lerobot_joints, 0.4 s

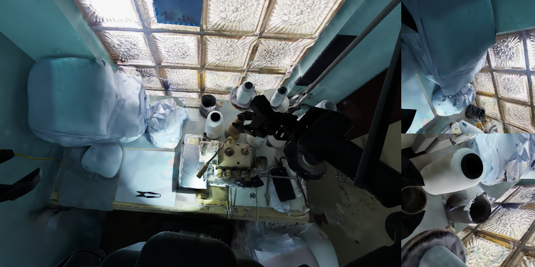R joints 78 -117 -74 -111 -78 37 16, 504 -144 137, 34 58 -74, 86 -50 0, 34. L joints 53 51 114 -138 80 82 -43, 265 433 349, 73 -34 -59, -41 -91 2, 94. Camera 194 -18 865, 32 2 -95, 8 -100 0
{"right_j1.pos": 77.8, "right_j2.pos": -117.5, "right_j3.pos": -73.8, "right_j4.pos": -110.8, "right_j5.pos": -78.4, "right_j6.pos": 36.7, "right_j7.pos": 16.1, "right_grip.pos": 36, "left_j1.pos": 53.4, "left_j2.pos": 50.8, "left_j3.pos": 113.8, "left_j4.pos": -137.6, "left_j5.pos": 79.8, "left_j6.pos": 81.6, "left_j7.pos": -43.4, "left_grip.pos": 100}

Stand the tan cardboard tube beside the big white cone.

{"right_j1.pos": 78.0, "right_j2.pos": -117.6, "right_j3.pos": -73.5, "right_j4.pos": -110.4, "right_j5.pos": -77.5, "right_j6.pos": 36.1, "right_j7.pos": 16.8, "right_grip.pos": 60, "left_j1.pos": 53.4, "left_j2.pos": 50.8, "left_j3.pos": 113.8, "left_j4.pos": -137.6, "left_j5.pos": 79.8, "left_j6.pos": 81.6, "left_j7.pos": -43.4, "left_grip.pos": 100}
